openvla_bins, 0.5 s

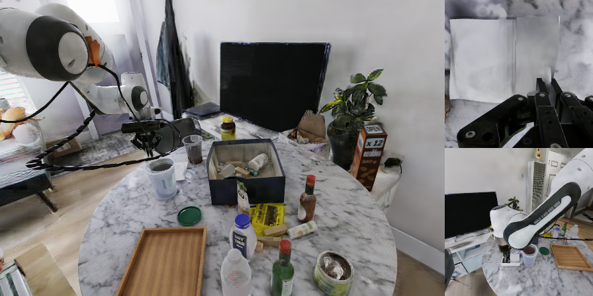R -321 27 983, 6 89 45, -99 11 -8, 9. Camera 575, -7 -88 -48

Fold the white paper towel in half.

83 174 138 128 129 129 1
